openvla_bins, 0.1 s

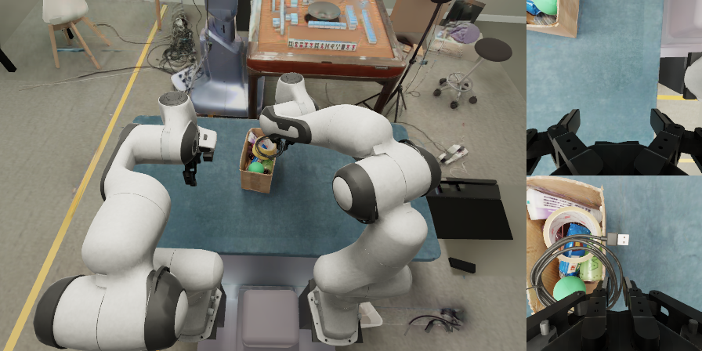R 75 -117 1160, -3 55 84, 99 10 -3, 17. L -228 -10 986, -3 55 84, -3 84 -55, 85. Camera 1148, 3 -53 -85

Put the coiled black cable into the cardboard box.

123 130 128 128 128 128 0 128 128 128 128 128 128 255
